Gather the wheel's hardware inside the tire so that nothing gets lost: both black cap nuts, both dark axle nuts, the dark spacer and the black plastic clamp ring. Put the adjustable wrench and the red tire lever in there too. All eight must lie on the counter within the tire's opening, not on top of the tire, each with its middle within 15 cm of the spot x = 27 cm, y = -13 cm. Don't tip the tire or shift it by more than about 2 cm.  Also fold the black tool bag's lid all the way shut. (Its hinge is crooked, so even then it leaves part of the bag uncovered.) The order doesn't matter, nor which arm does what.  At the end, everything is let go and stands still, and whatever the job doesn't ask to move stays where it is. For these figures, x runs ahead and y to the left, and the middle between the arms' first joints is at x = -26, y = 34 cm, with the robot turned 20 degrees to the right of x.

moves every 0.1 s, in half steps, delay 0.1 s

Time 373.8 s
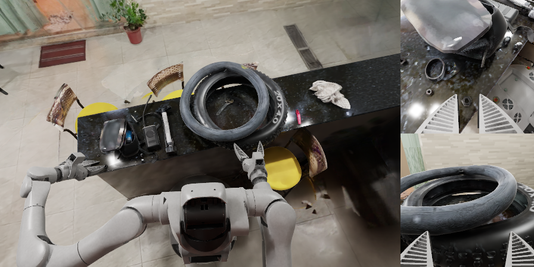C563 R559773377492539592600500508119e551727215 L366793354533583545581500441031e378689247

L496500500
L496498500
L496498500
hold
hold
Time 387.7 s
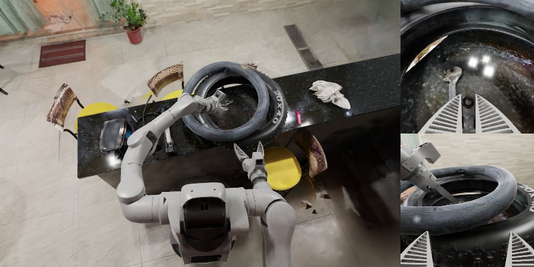C563 R559773377492539592600500508119e551727215 L539793445546576545570499429019e435713356

L543530517496506504500
L537522514498504504500
L525510510
L522510503500502500500
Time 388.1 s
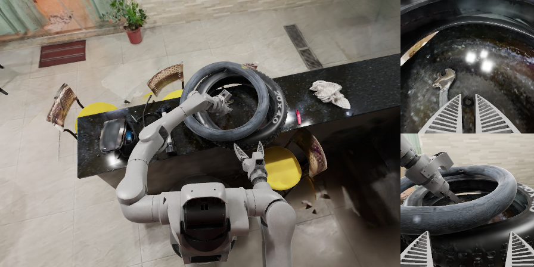C563 R559773377492539592600500508119e551727215 L545799448545579542569500427019e447708358

L518516505500504502500
L516516505
L516508503
L512508501
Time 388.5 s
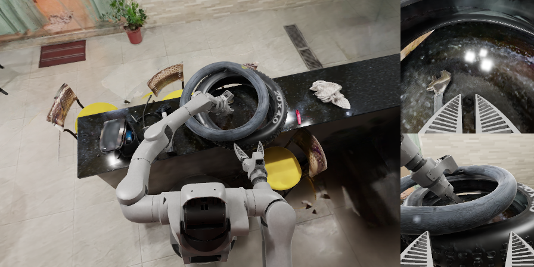C563 R559773377492539592600500508119e551727215 L547802449545579541568500426019e453706358

L510508501498502502500
L510508501e528488498
L512504505
L510504501
